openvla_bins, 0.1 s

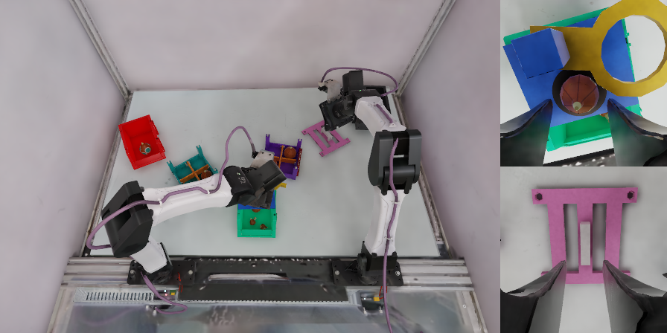R 292 -151 1093, -24 2 97, 87 -44 22, 36. L 19 94 929, 17 -3 99, 96 22 -16, 53. Camera 968, -3 -50 -87

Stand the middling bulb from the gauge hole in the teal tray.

128 128 128 128 128 128 108 128 128 128 128 128 128 164
